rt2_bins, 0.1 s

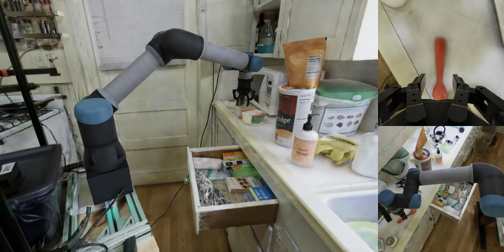R 823 149 71, -1 1 -100, 68 -73 -1, 45. Camera 11 -694 384, 42 83 -37, 88 -47 -4

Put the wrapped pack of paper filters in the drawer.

0 128 128 132 128 128 128 120
